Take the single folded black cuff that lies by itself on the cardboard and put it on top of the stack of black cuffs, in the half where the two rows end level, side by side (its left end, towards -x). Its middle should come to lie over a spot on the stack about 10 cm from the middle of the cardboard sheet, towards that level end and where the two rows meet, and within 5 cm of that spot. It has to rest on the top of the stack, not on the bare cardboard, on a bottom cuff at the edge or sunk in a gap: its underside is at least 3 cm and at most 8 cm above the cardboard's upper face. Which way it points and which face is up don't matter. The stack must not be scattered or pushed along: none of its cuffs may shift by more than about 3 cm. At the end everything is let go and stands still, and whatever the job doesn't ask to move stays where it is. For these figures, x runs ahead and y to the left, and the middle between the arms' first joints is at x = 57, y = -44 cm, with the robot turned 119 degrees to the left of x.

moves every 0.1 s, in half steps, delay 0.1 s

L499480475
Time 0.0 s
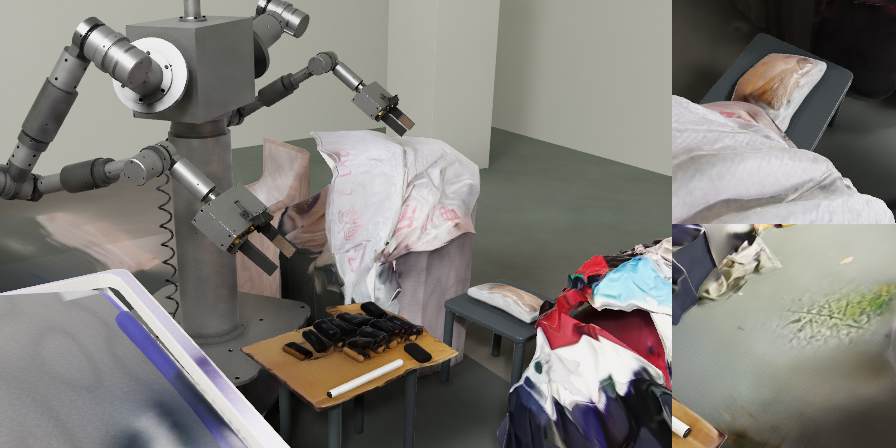C520 R478642585574562473465502406078e340620637 L553628793575561473466500406078e425629835

R499504503 L498464448
R499504503 L500446417e609546484
L501438404e641550472
L501460438
L501486478
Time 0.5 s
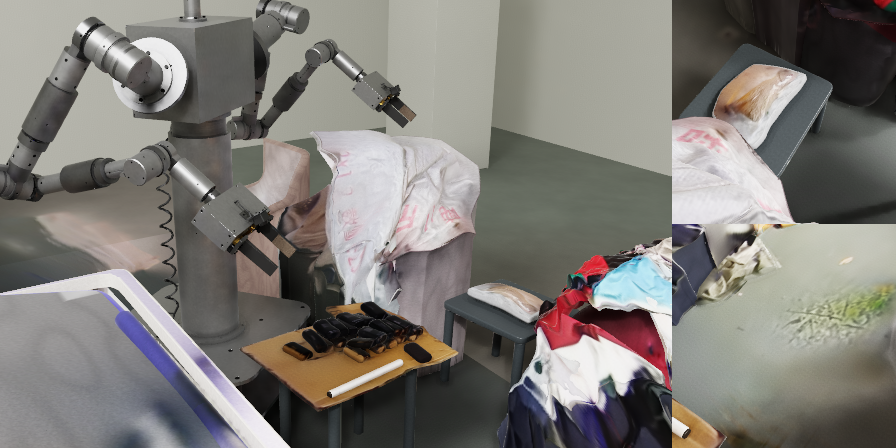C520 R478642585574562474465502406078e340620637 L553616776575560472466499406078e441636830

hold
hold
L502504495e504502501
L505512479503504501500e509502497
L508522459503508501500e512504493
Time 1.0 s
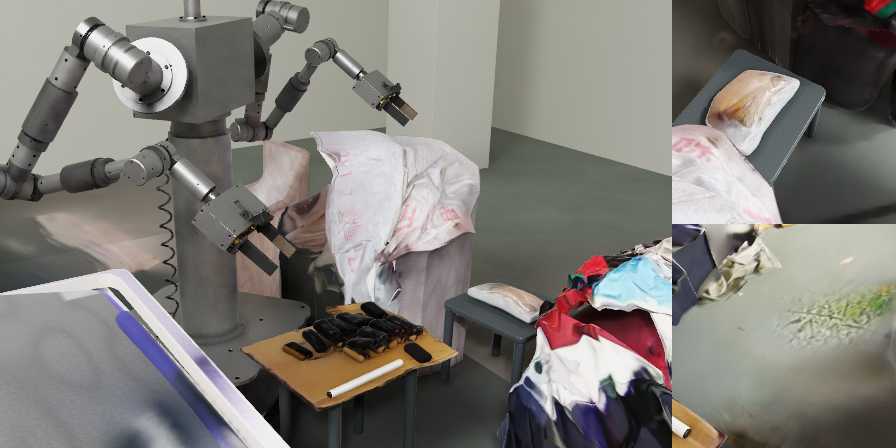C520 R478642585574562474465502406078e340620637 L554617776574561473466500406078e445637828

L513532438503512501500e517504489
L517544419503514501500e524506485
L518552404503516503500e531508480
L517560389504520505500e537508474
L515568377503522503500e538508471
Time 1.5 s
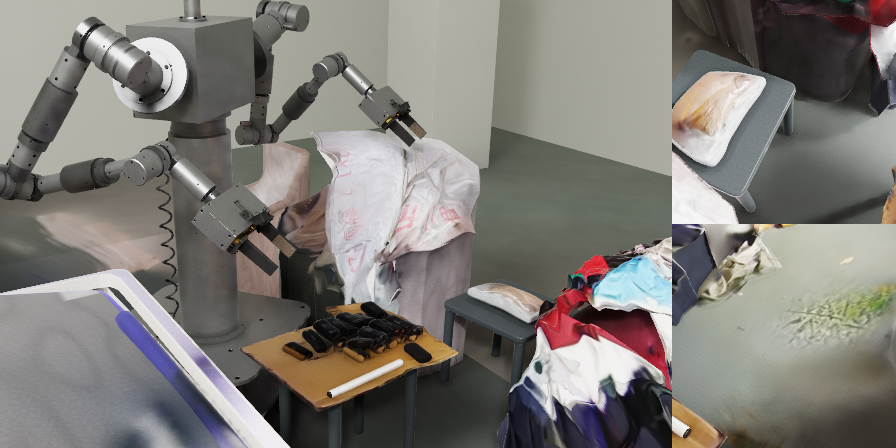C520 R478642585574562474465502406078e340620637 L558630753568564464453501412078e451639823

L512576368503524503500e540506470
L506586364506524504500e545506465
L503590361506524506500e550504461
L496596359505526507500e551502458
L491600363505526507500e549500459
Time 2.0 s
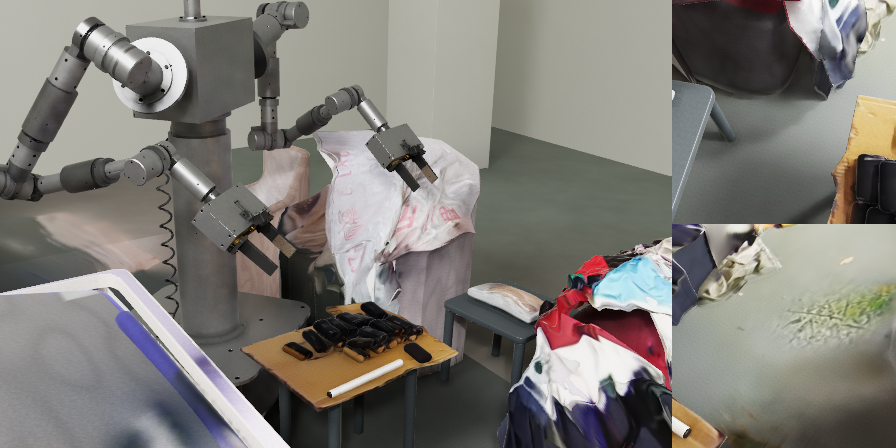C520 R478642585574562474465502406078e340620637 L559653717556569453435501424078e462640814

L487604371506524506500e550496456
L483606376506522506500e551494454
L480606388507520508500e549492452
L479606401507520508500e548488451
L479604412506518506500e545486454
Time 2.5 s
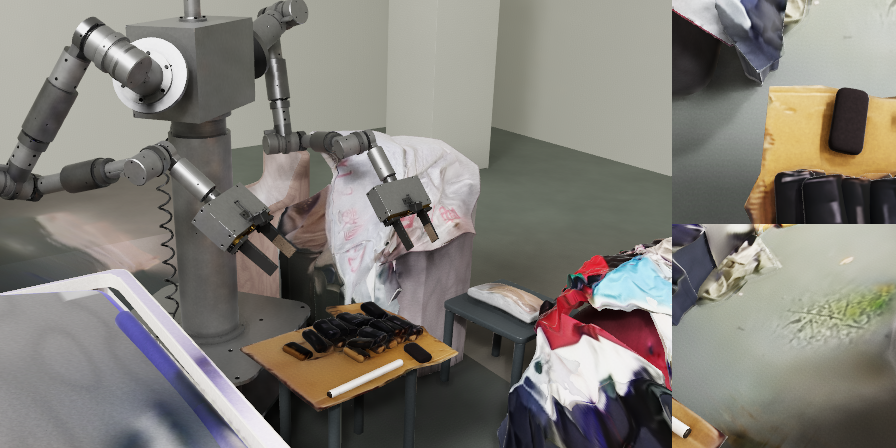C520 R478642585574562474465502406078e340620637 L554682686540575447421500439078e474638802

L482602428506514506500e543484455
L485596442509512507500e540482453
L490592455509512507500e539480454
L493584464508510505500e536480457
L497576475508506504500e531480463
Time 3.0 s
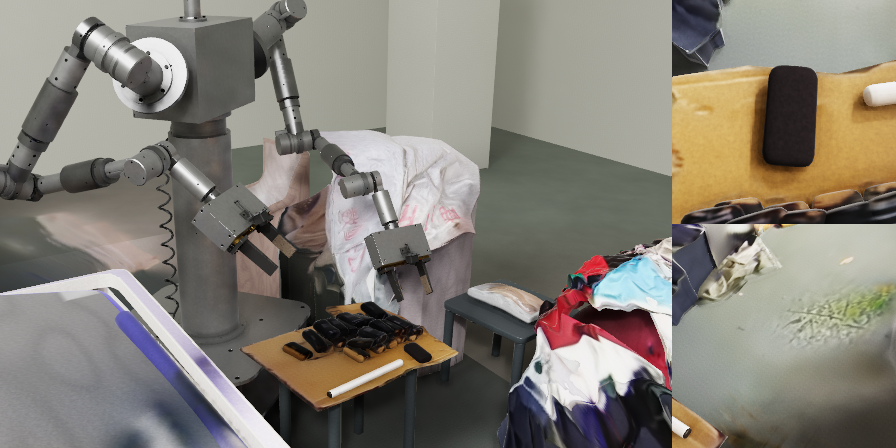C520 R478642585574562474465502406078e340620637 L550707672529581449414498449078e484634790

L501566485507504502500e528480466
L505558492507504502500e525482470
L508550497505502502500e519482472
L509540501505502502500e517486477
L508532504e515488482
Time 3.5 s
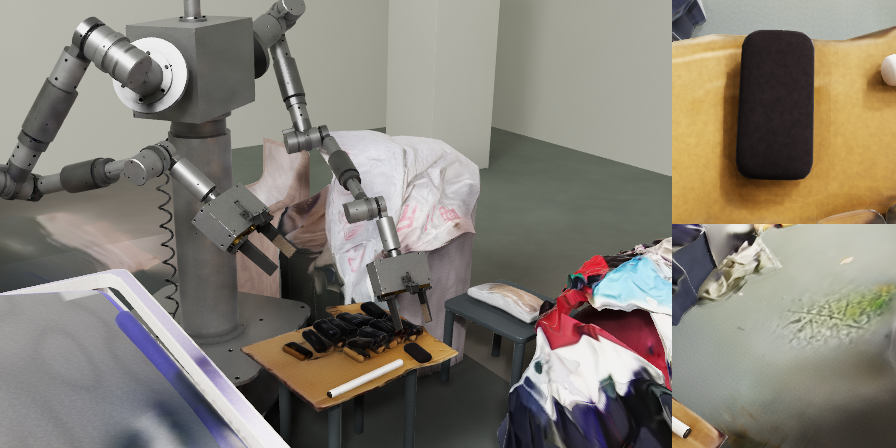C520 R478642585574562474465502406078e340620637 L550722669525584452413499451078e490630783

L510520503e510492488
L506512504e506494494
L504506505e503498497
L504504505
L503502503
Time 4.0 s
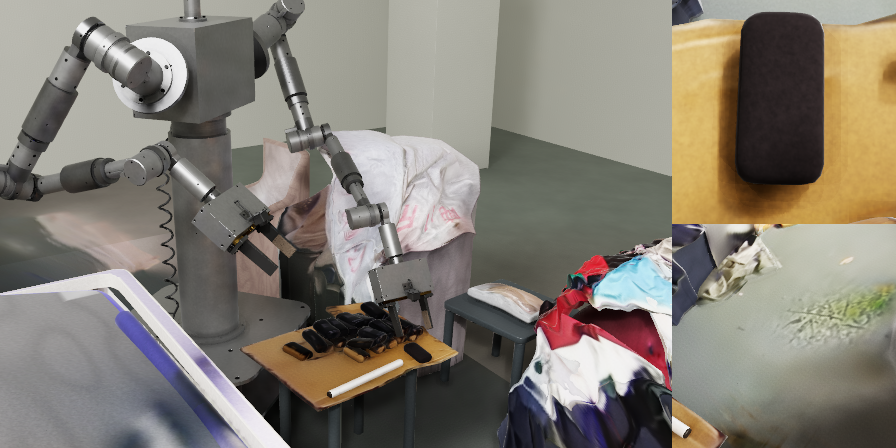C520 R478642585574562474465502406078e340620637 L550725669525584452413499451078e491628780

L503502503
L503502503
L502502506
L501502504
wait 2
L502512499502502499500
L502524499
L503526497502502499500
L503526497500504500500
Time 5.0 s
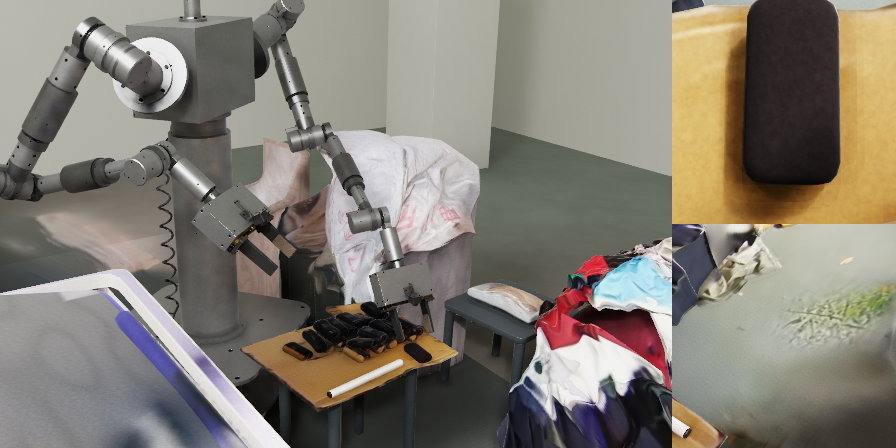C520 R478642585574562474465502406078e340620637 L551729670525585454412500452078e492627778

L502524495
L503526497500504500500
L503526497e515474465
L505522496500502500500
L506510498502502499460
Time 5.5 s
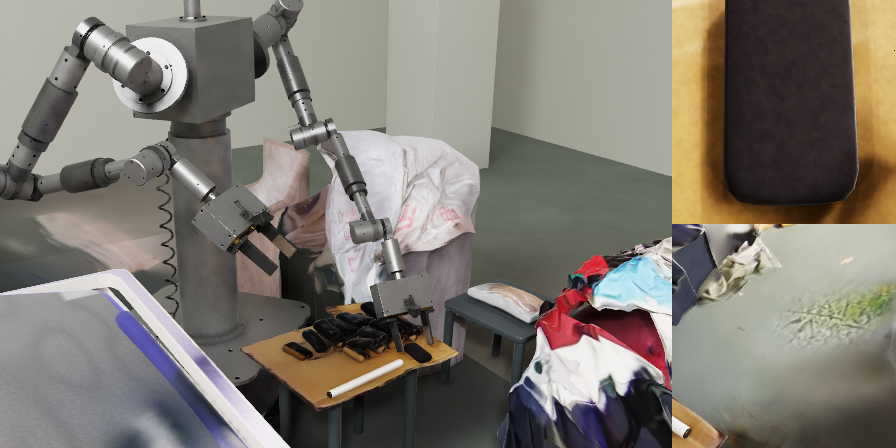C520 R478642585574562474465502406078e340620637 L551737669523585453410500456078e495623772

L501500496500502500460
L499498498500500500460
L500500500500500500477
L500500500500500500490
L500500500500500500494
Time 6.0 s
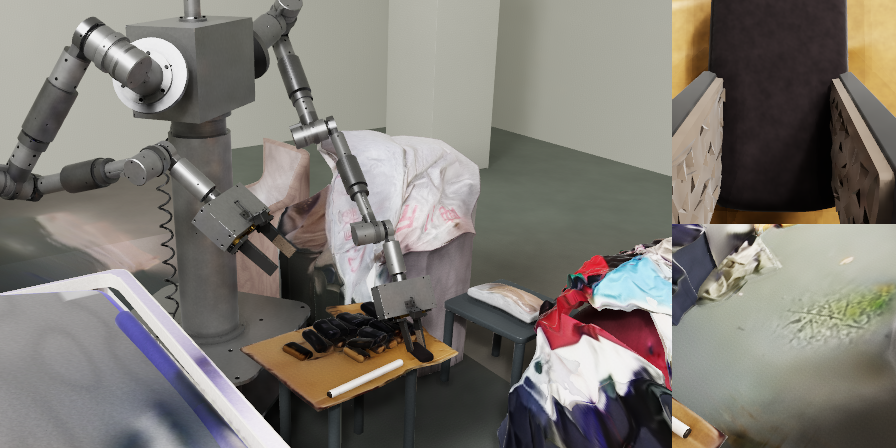C520 R478642585574562474465502406078e340620637 L552737669523585453410500456026e495622771

L501500502500500500494
L500500500500500500494
L500478500500500500504
L500456500
L500432506
L496418512
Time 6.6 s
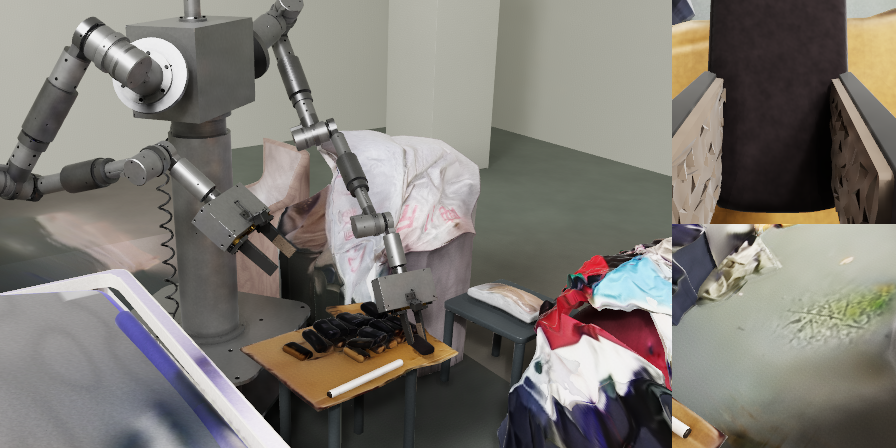C520 R478642585574562474465502406078e340620637 L551727668523585452410500456026e495625777

L487424522
L477438532
L485470523e502512540
L495496510e510500516
hold
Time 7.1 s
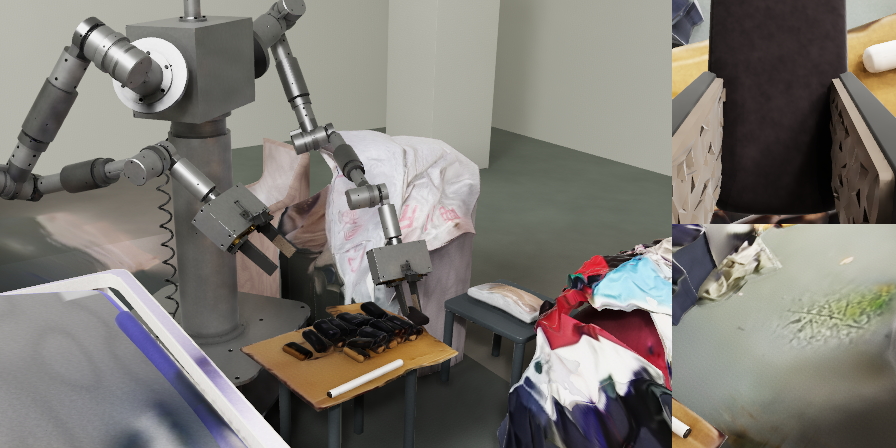C520 R478642585574562474465502406078e340620637 L549714672523585453410500456026e494631789

hold
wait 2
L483504506e486508507
L447514524499504503500e448526527
L412522551497506503500e401544551
L405522577e368546565
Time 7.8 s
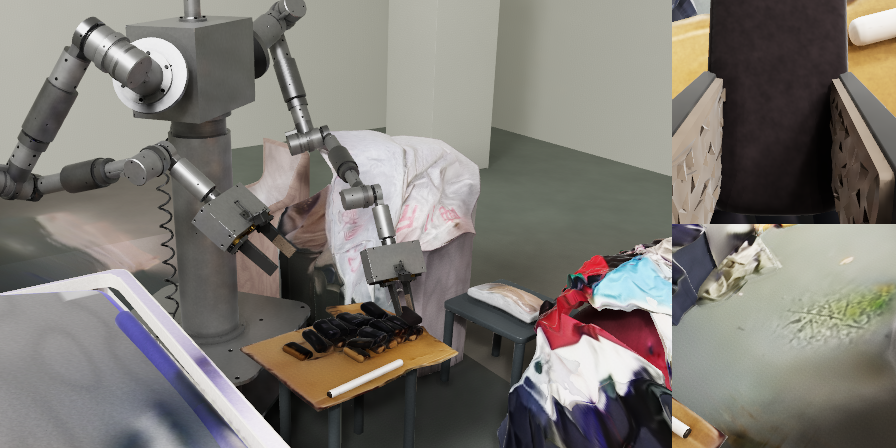C520 R478642585574562474465502406078e340620637 L540715676522584451409499459026e485634795

L422516596501496502500e357532563
L448510598503494501500e372518553
L473506572502494499500e414506533
L488504532e463502516
L496502508
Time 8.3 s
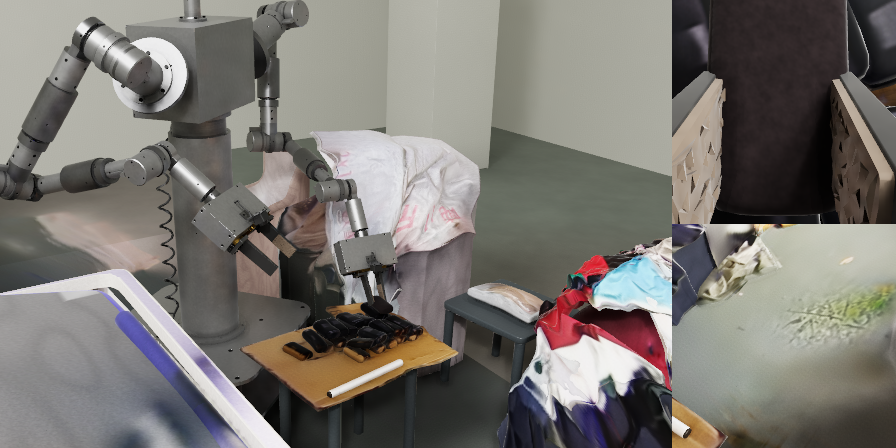C520 R478642585574562474465502406078e340620637 L528718696523585453410500456026e460639805

hold
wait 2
L500512500
L500524500
L500528500e531502516
L500520500e537502520
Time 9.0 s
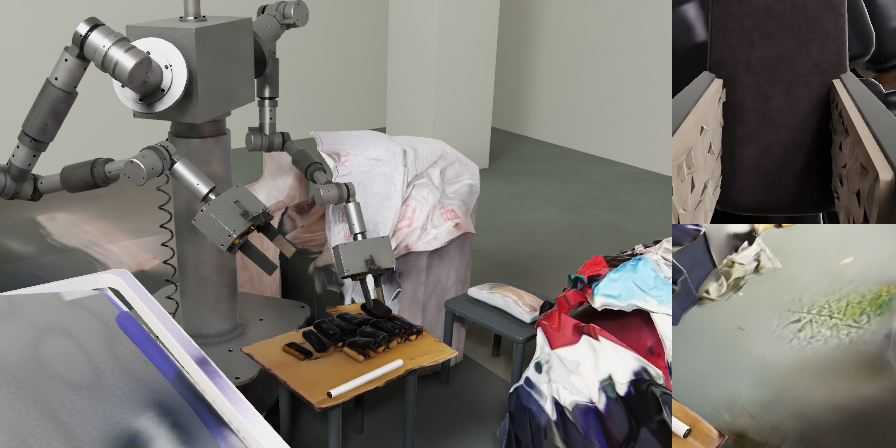C520 R478642585574562474465502406078e340620637 L527721695523585452411499455026e460639806

L504508505500500500530
L501500502500500500530
L500500500500500500515
hold
hold
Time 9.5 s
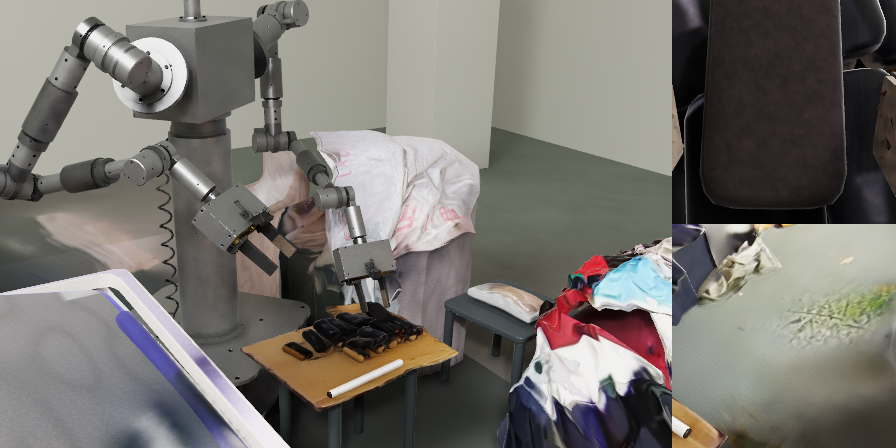C520 R478642585574562474465502406078e340620637 L528723695523585452410500456056e464640808

hold
L500474500
L500446500
L500418500500500500514
L500402500500500500514e526500520
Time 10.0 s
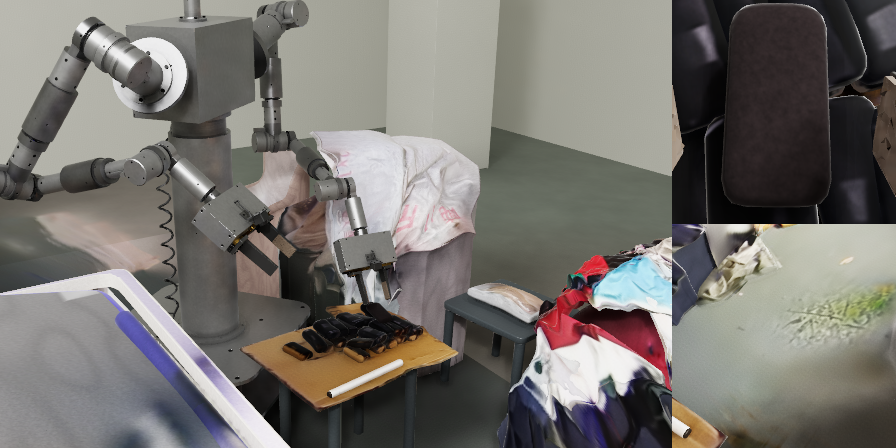C520 R478642585574562474465502406078e340620637 L528711695523585452410499456065e464640809

L500440500e528500518
L503486503
hold
hold
hold
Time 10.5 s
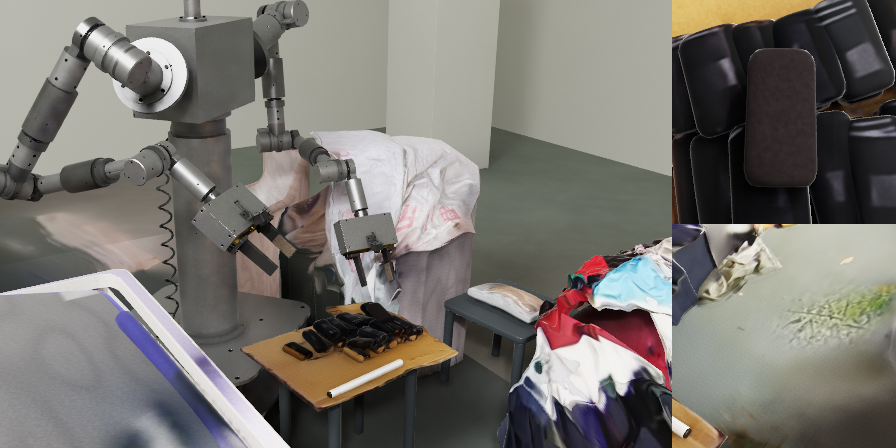C520 R478642585574562474465502406078e340620637 L529704695524584452411499455070e467640812

hold
hold
hold
hold
hold
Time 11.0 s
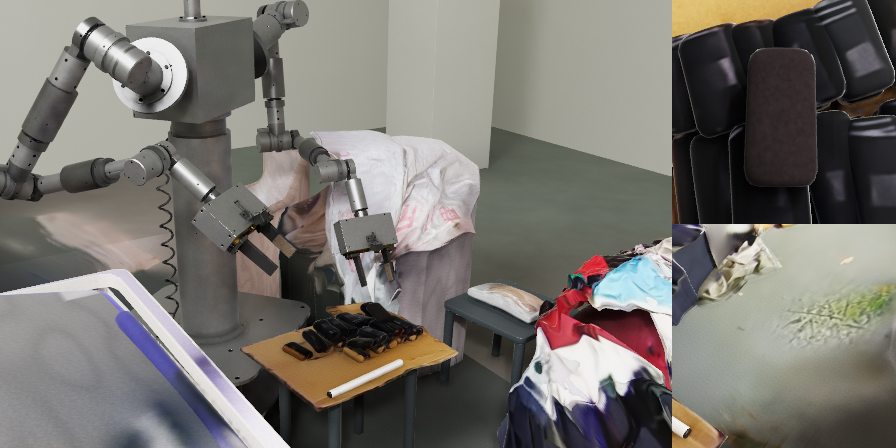C520 R478642585574562474465502406078e340620637 L529704695524584452411499455070e467640812

hold
hold
hold
hold
hold
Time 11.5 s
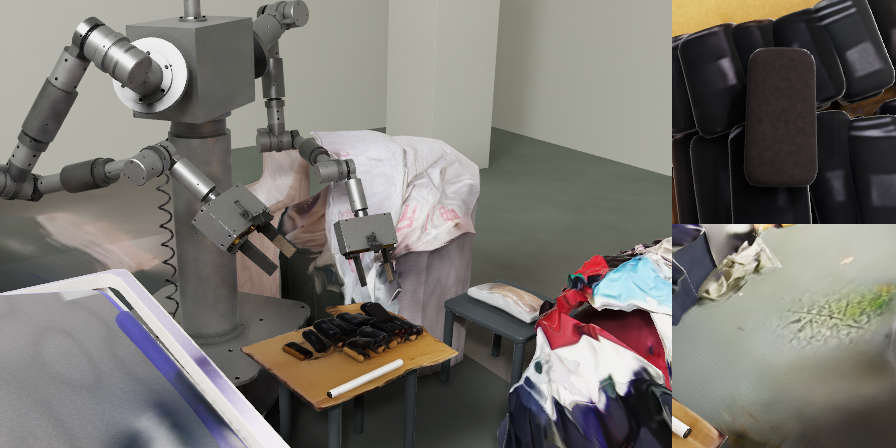C520 R478642585574562474465502406078e340620637 L529704695524584452410499455070e467640812

done
